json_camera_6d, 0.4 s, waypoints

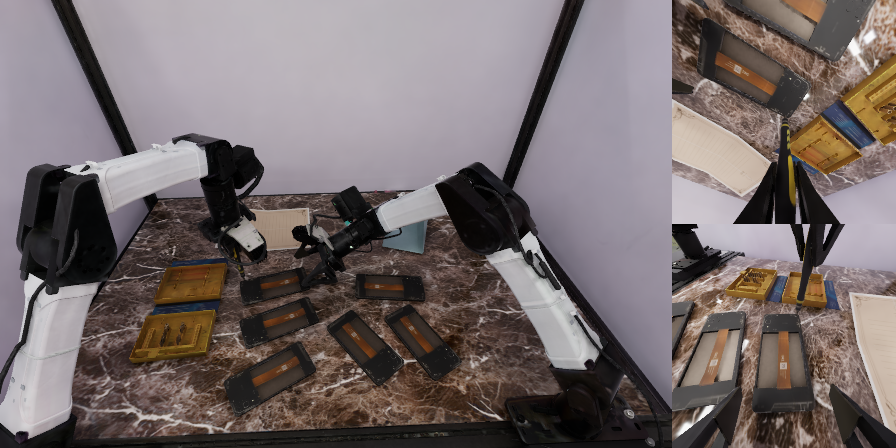R -78 105 797, -83 53 14, -27 -62 74, 86. L -227 57 747, -3 74 67, -67 48 -57, 15. Camera 622, -1 -78 -63
{"right": {"position": [-0.078, 0.105, 0.797], "rotation": [-0.481, -0.575, -0.662, -0.269, -0.622, 0.736], "gripper": 0.086}, "left": {"position": [-0.227, 0.057, 0.747], "rotation": [0.746, 0.464, -0.478, -0.665, 0.482, -0.570], "gripper": 0.015}}

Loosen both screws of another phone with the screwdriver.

{"right": {"position": [-0.078, 0.105, 0.797], "rotation": [-0.481, -0.575, -0.662, -0.269, -0.622, 0.736], "gripper": 0.086}, "left": {"position": [-0.225, 0.057, 0.744], "rotation": [0.742, 0.459, -0.489, -0.670, 0.477, -0.569], "gripper": 0.000}}
